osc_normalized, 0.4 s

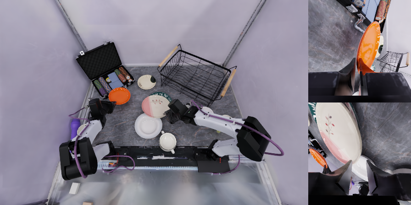R 224 -41 83, 46 26 -85, -74 -42 -52, 34. L 320 317 88, 83 3 -56, 54 -30 78, 6. Camera -110 15 851, 49 3 -87, 1 -100 -3

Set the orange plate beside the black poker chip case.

[0.000, 0.000, 0.000, 0.000, 0.000, 0.000, 0.17, -0.037, 0.047, -0.208, -0.021, 0.023, -0.051, 1.00]
